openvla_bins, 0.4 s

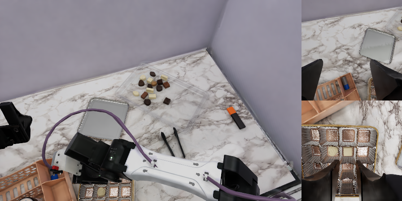R -178 234 619, -58 45 68, -5 -85 52, 29. L -350 49 474, -13 -54 83, 99 -13 7, 87. Camera 765, 0 -53 -85

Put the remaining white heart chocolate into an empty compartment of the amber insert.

126 90 141 129 131 146 84 128 128 128 128 128 128 255
